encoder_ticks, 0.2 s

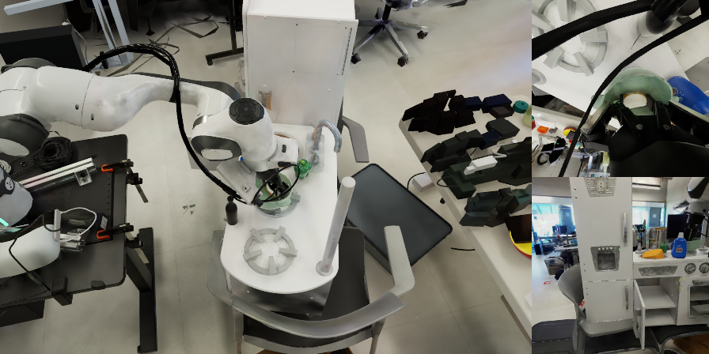R joints -21 55 12 -59 -1 121 -44, 804 -161 318, 20 12 -97, -50 87 0, 54. Camera 677 -799 1190, 10 61 -78, 99 -16 1
1811,2668,2187,1379,2032,3424,1551,54

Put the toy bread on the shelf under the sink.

1817,2673,2178,1383,2025,3429,1560,14
